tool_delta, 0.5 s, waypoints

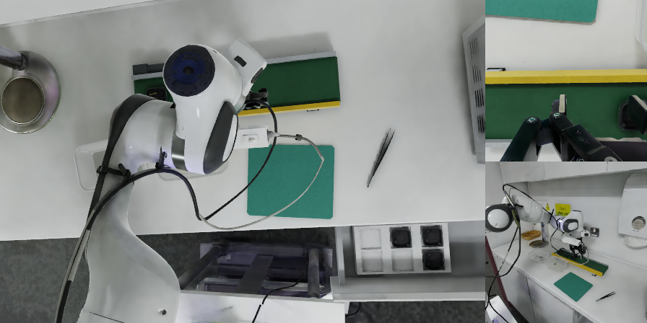R -142 821 112, 4 100 0, -100 4 -5, 68. Camera 917, -17 99 -1, 99 17 0

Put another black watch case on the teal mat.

R676368503496500497500
